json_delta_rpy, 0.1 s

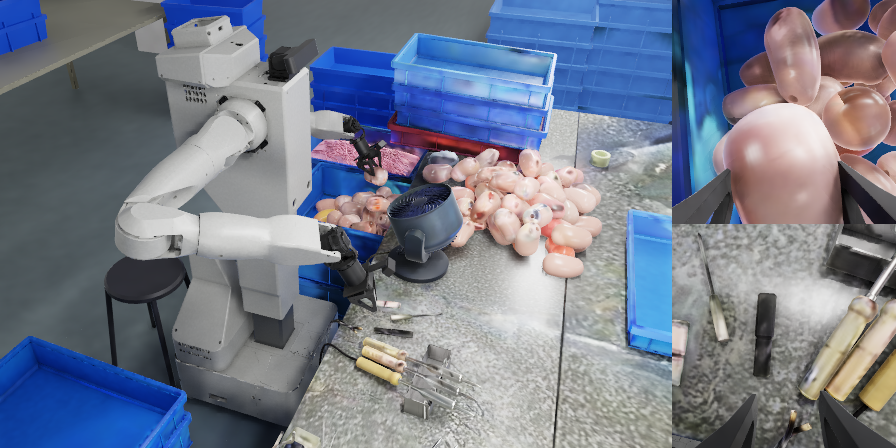R 496 -389 128, 48 13 -87, 25 -97 0, 38. L 206 621 -77, 60 -13 -79, -22 -98 0, 61. Camera 805 -1510 1166, -28 78 -56, 94 34 0

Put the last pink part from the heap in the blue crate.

{"right": {"grip": 0.44}, "left": {"position": {"x": 0.5, "y": 0.0, "z": -7.6}, "rotation": {"roll": -0.1, "pitch": 0.0, "yaw": 0.0}, "grip": 0.28}}
